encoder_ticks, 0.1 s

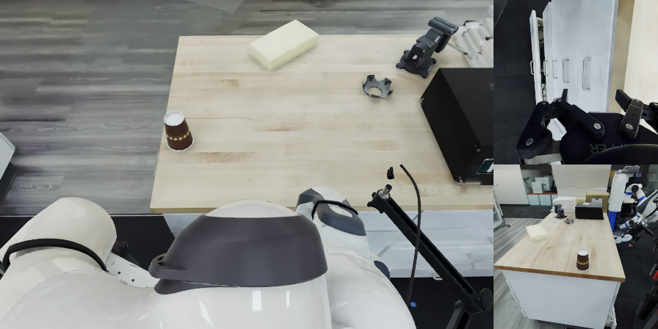R joints -92 50 40 -133 17 166 -18, 396 -283 -9, 41 38 -83, 75 37 55, 88. Camera 28 -288 831, 51 25 -82, 44 -90 0
1002,2619,2506,540,2244,3931,1847,88

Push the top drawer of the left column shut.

done
